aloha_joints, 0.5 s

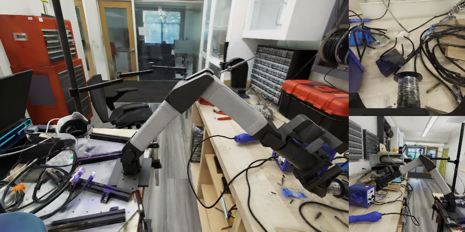R joints -13 128 93 2 0 -2, 582 -137 59, 82 -19 -54, -20 -98 3, 52. Camera 131 -487 467, 4 90 -44, 100 -4 3
[-0.231, 2.227, 1.628, 0.027, -0.007, -0.038, 0.71]

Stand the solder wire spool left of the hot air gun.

[-0.124, 1.854, 1.440, -0.061, 0.070, -0.252, 0.16]
